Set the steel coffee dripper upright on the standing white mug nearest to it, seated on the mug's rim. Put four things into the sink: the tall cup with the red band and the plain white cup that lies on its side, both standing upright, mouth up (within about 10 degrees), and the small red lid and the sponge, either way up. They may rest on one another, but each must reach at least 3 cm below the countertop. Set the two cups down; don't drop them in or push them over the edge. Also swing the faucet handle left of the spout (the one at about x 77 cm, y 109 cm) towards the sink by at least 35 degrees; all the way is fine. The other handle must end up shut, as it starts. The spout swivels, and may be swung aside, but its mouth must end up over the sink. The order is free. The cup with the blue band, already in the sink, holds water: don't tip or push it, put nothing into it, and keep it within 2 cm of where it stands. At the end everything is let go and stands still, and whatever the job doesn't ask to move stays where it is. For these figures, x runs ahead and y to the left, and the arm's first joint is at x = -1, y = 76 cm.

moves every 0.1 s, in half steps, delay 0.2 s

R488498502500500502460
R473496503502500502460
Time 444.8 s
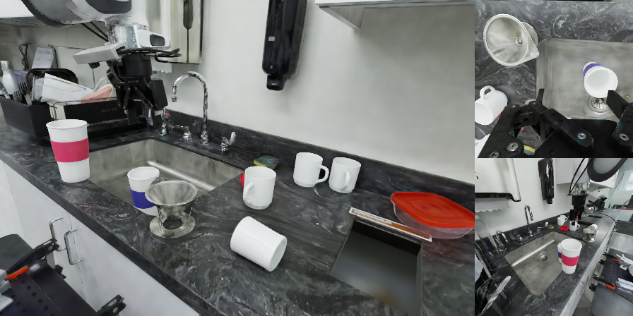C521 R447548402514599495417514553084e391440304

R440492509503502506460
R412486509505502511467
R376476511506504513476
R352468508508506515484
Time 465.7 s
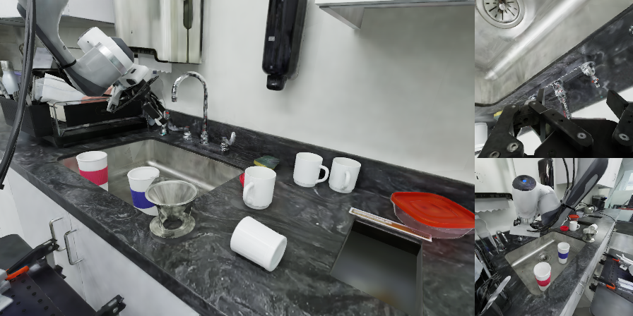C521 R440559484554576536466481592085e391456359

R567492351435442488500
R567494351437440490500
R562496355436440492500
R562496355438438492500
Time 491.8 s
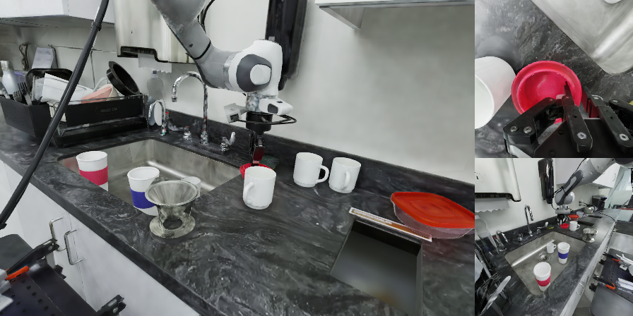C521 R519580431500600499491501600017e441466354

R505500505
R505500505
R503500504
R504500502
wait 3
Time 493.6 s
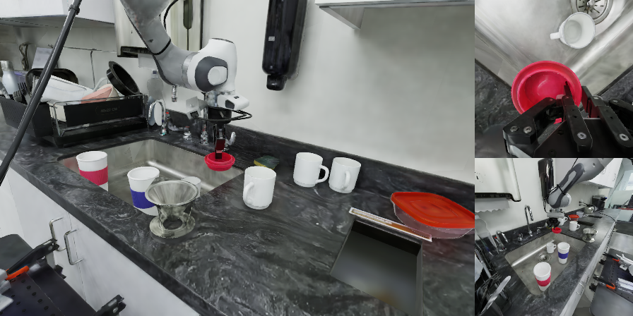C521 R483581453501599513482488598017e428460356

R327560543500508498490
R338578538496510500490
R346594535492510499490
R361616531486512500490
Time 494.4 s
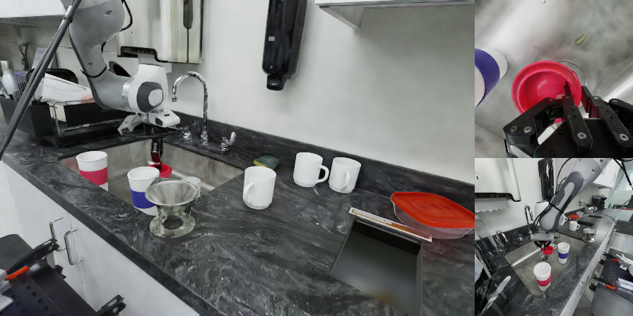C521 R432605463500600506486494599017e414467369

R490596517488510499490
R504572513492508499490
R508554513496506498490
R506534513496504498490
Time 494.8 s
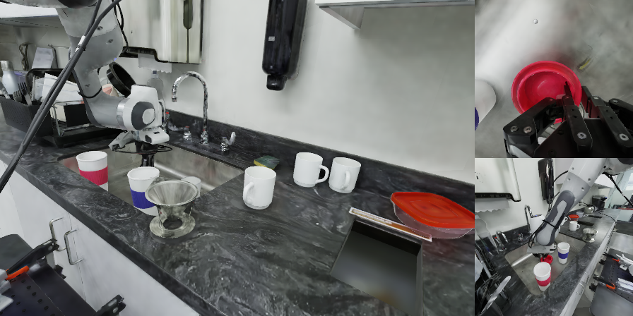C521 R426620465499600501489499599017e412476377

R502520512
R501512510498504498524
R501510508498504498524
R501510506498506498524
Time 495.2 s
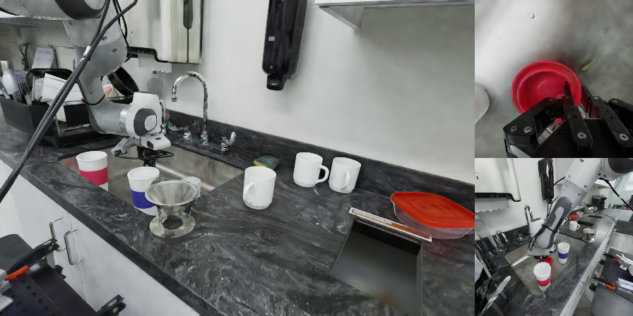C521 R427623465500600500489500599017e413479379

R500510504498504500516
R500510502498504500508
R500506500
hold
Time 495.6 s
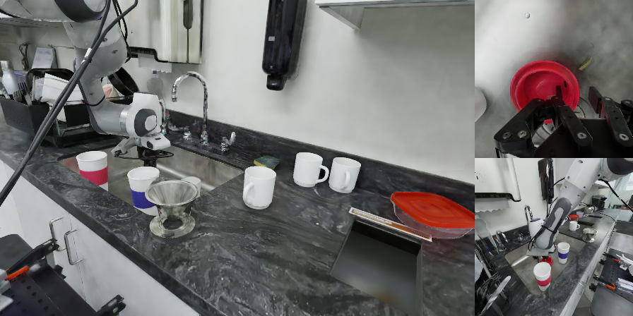C521 R427624466500600500491500600041e413480380

hold
R500496498
R500496498
hold
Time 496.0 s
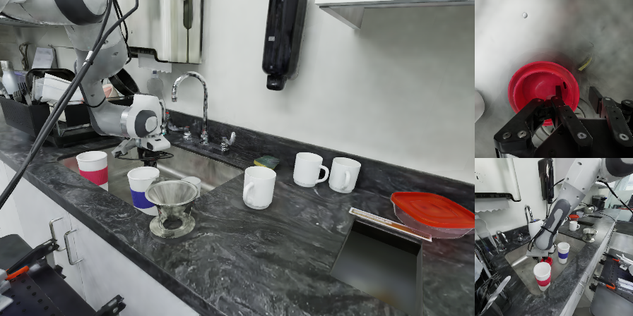C521 R427624466500600500491500600041e413481380

hold
hold
hold
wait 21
R500486500
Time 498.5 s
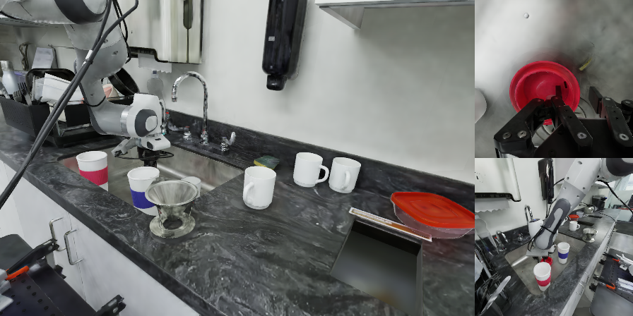C521 R427624466500600499491501600041e413480380

R500472500
R504448499
R506428497500498500500
R536414486502494496500
R563408476507492491500
R601402464510488487500
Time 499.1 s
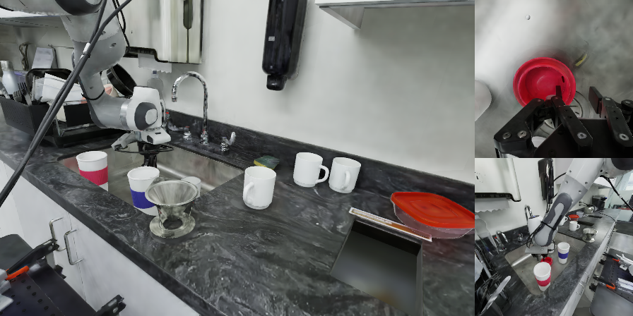C521 R428615467501600500491500600041e413475377

R626400457510484485500
R638396461510482485540
R641394465512482485540
R639392471510482485540
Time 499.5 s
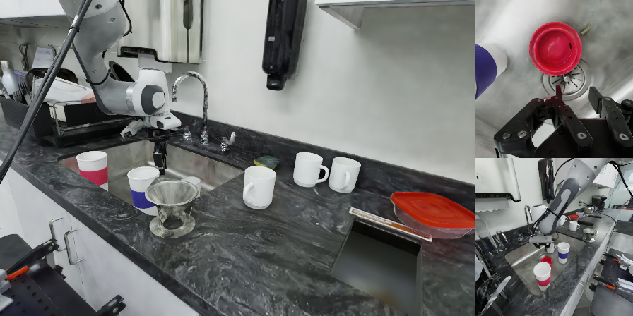C521 R446600462508600504486497599043e414466369

R634390474510480485533
R632390478508480485525
R631388480506480485517
R633388482502482484509
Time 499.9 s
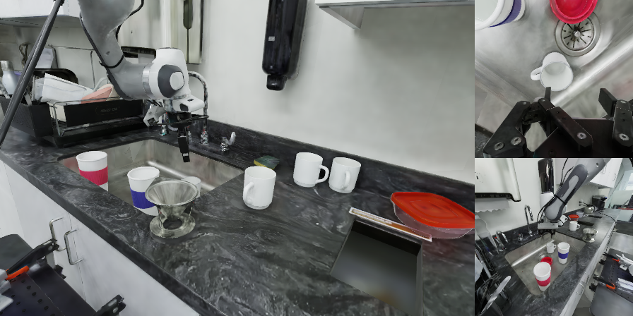C521 R468583458516598510479494598075e418458359

R635388486500482484500
R640392495498480484500
R647400502498480484500
R646432510496480483500
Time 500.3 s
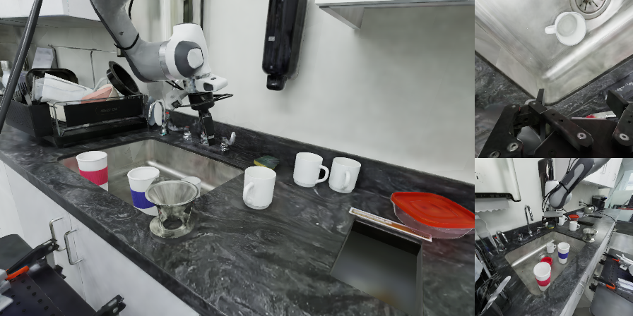C521 R488566454523597513472494596085e420454353

R643462518494482483500
R628524528494484487500
R616578539495486489500
R595612546495488493500
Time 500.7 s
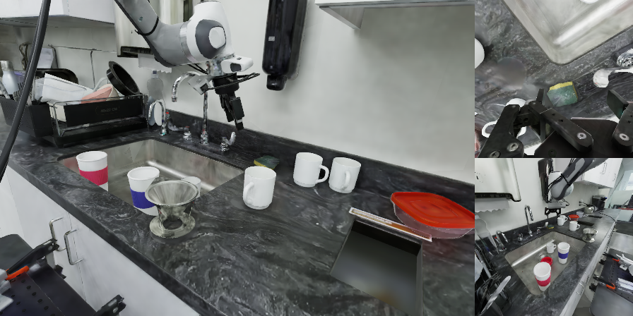C521 R508555452529595513465497594085e425455352

R582622550499490494500
R564602550501492494500
R551576547503492494500
R539544539503494494500
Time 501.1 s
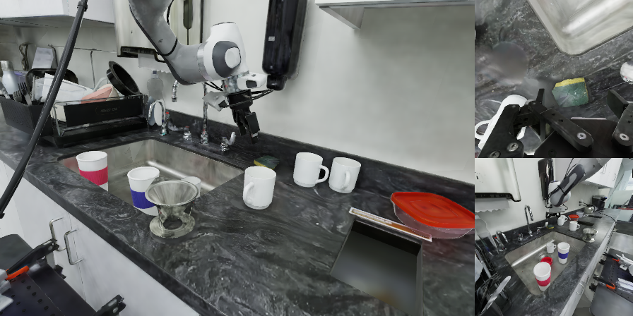C521 R517570453530595511463501593085e431463359

R530520534502494496500
R527508529502494496500
R523504525502494496500
R522508521502494496500
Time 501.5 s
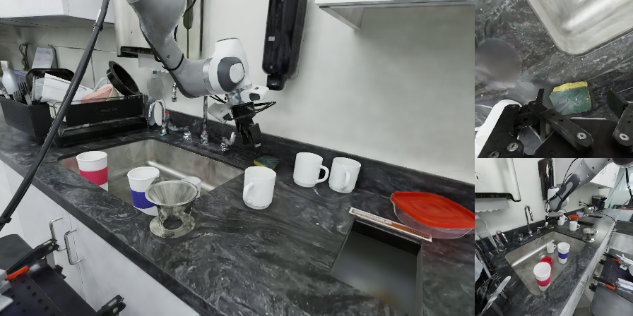C521 R519575455530595511463501593085e433467362

R520512519502494498500
R516512516
R512510516
R504506513
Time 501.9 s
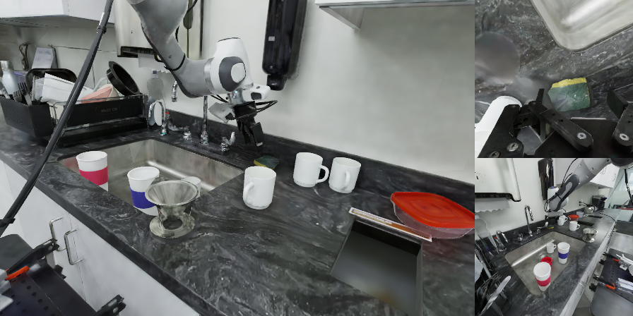C521 R521575457531594512461501592085e434469363

R499502510
R496498503
R496496500
R496496498
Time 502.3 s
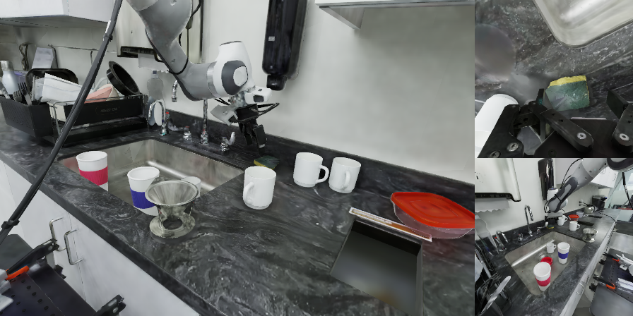C521 R523576458531594513460501592085e435470364

R496496498
R497498496
R496498498
R497498496
R497498496
R496498498
R496498498
R496498498
R496498498
R497498496
R497500496
R497500496
R497500496
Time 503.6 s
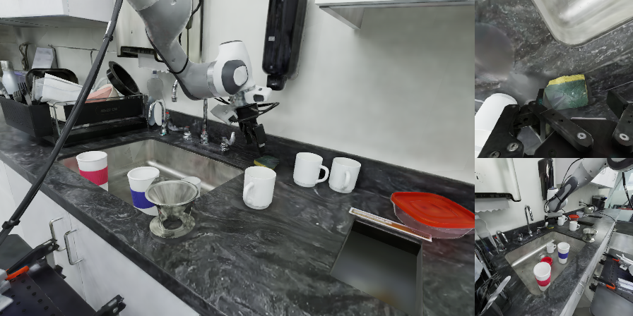C521 R523576459531594513460500592085e435470364

hold
hold
hold
hold
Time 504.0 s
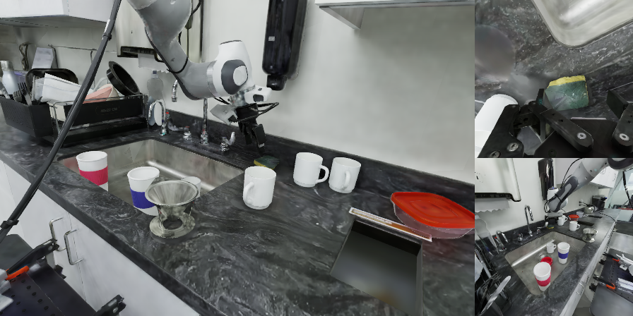C521 R522576458531594513460500592085e435470363

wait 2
R506504503500496498500
R511506505502490496500
R527514511505478491500
R540522515506470487500
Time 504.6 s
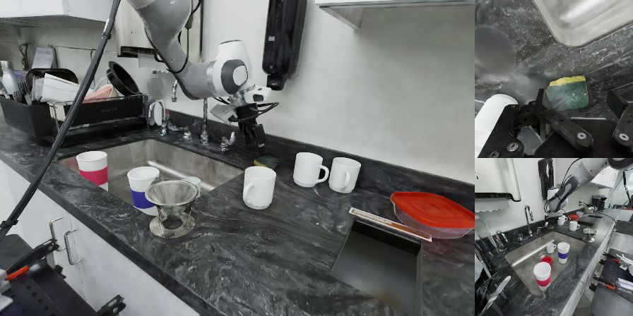C521 R522576458531594514459500591085e436470363

R552532519506464483500
R560540521506460481500
R559544525506462481500
R555544527504466480500
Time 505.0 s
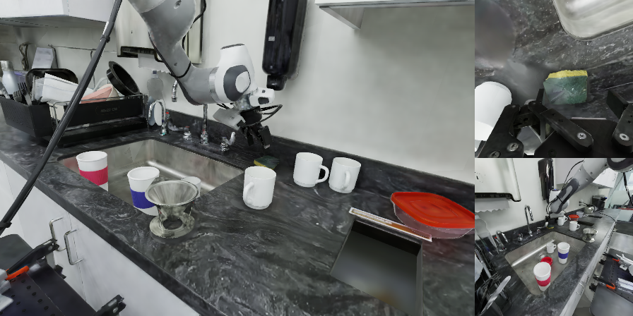C521 R527577460534591523444500583085e439471362

R547542526502476486500
R537538529501484490500
R529526528501490492500
R523518525501494494500
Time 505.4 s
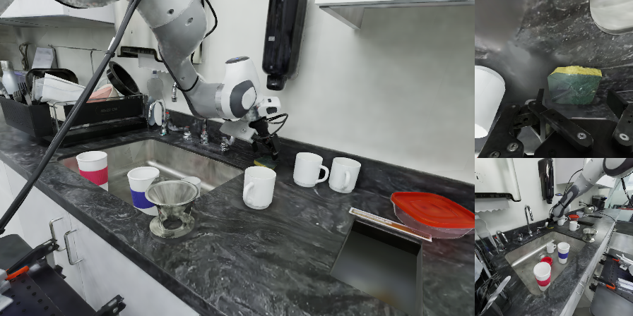C521 R532582460536589529434502575085e443475362

R520512521501496494500
R518510518
R518510516
R518510514
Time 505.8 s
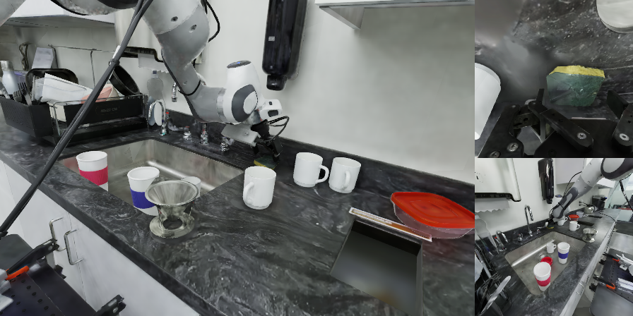C521 R533584462536588530432503574085e444477363

R517510512
R511508509
R507506507
R501502504
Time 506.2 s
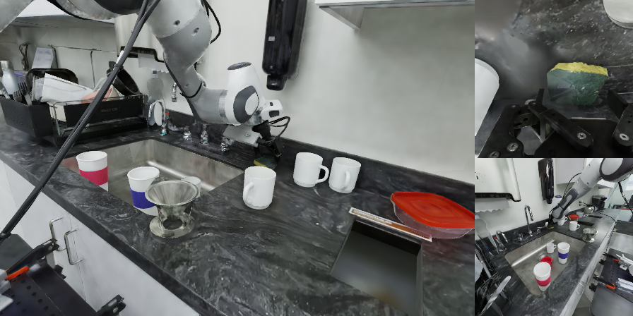C521 R535585463538588530431504572085e445479364

hold
R498496500
R496496498
R497498496
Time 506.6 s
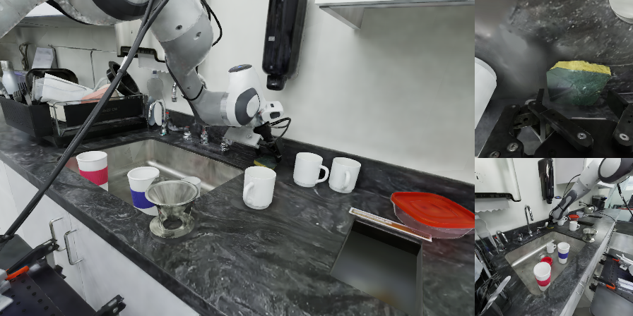C521 R536585464538587531431504572085e446480364

R497498496
R497498496
R497498496
R497498496
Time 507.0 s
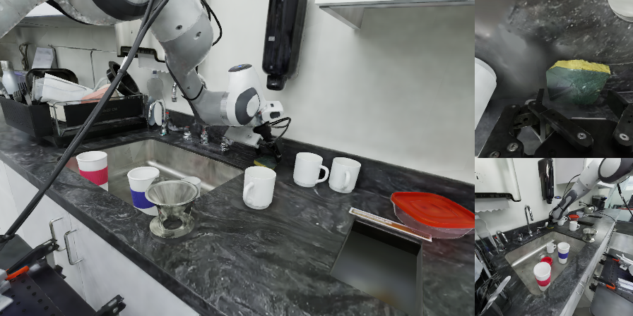C521 R536585464538587531432504573085e446480364

R497498496
R497498496
R497498496
R497498496
R497498496
R497498496
R497498496
R498498498
R498500498
hold
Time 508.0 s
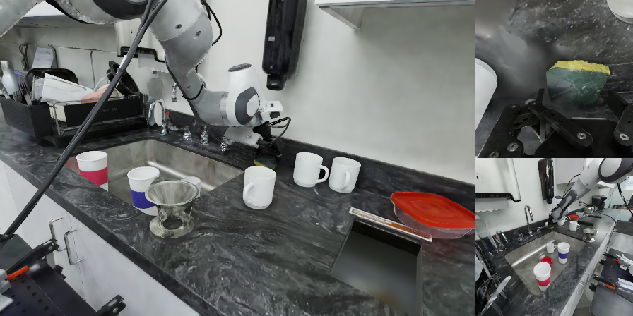C521 R536585464538587531432504573085e446480364

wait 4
R503510504
R507520509
R510528513
R514536516
R518538520
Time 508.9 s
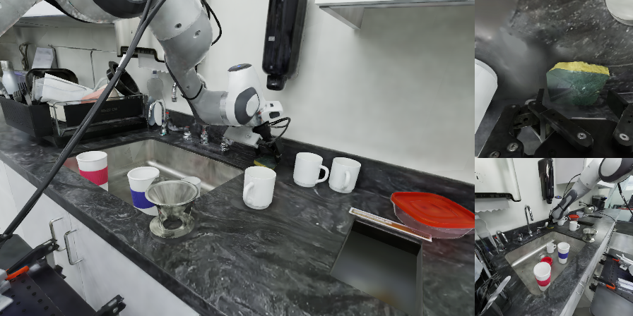C521 R535586463538588530432504573085e446480364

R521536523
R521526523
R521518523
R520512521
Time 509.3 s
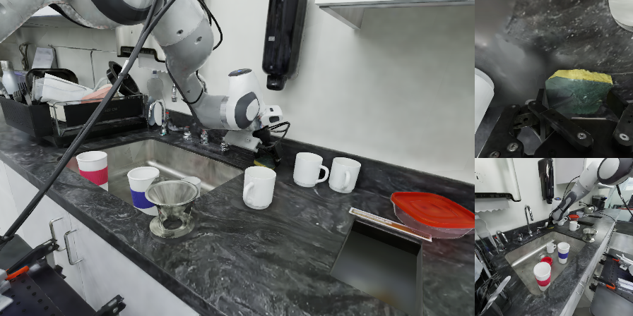C521 R536590464537588530432504573085e446482365

R518510518
R516510516502500498460
R514510516502500498460
R512510514502500500460
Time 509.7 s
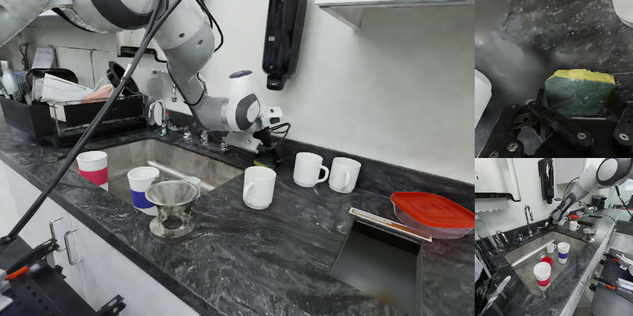C521 R536590464537588530432504573082e447484365

R511508509502500500460
R507508505500500500460
R505506505500500500460
R505504505
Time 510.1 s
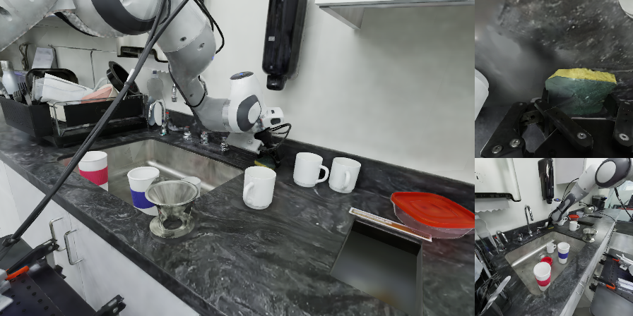C521 R537591466538588530432504573073e447485366

R505504505
R505504505
R505502505
R498486498
R491470489
R486456482
R479444475
R479446475
R479454475
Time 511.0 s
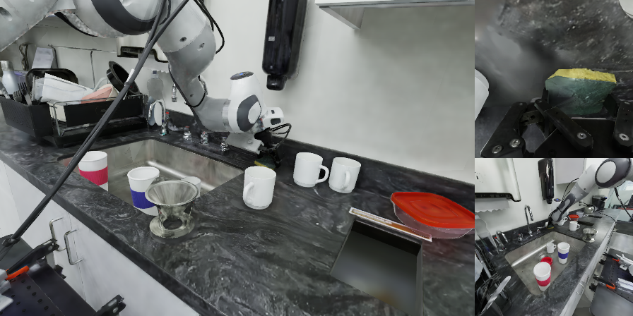C521 R537589465538587530432504573073e447484366

R481468477
R481480477
R483486478
R483486478
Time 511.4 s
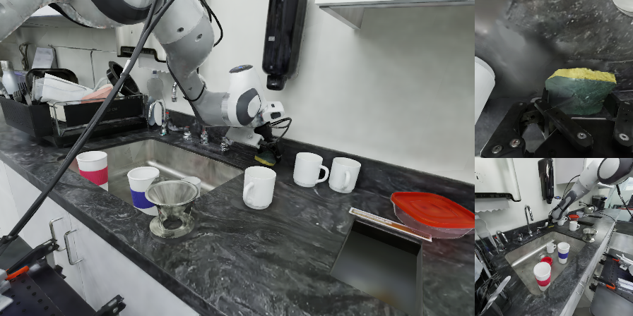C521 R537585465538587531432504573073e446481364

R484488480
R486494482
R490502487
R493506491
